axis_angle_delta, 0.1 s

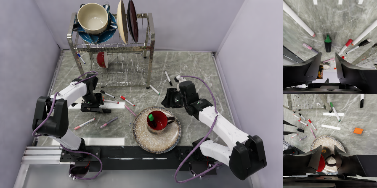R 252 -148 135, 61 43 -67, 23 -90 -37, 47. L 253 225 53, 0 0 -100, 100 2 0, 51. Camera -184 8 956, 51 -2 -86, -1 -100 2

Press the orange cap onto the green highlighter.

right position: 1.8 -2.6 -1.0; rotation: 0.14 0.65 -0.75 26.9; gripper: 4.8
left position: 0.0 0.0 0.0; rotation: 0.97 0.25 0.00 0.1; gripper: 5.2
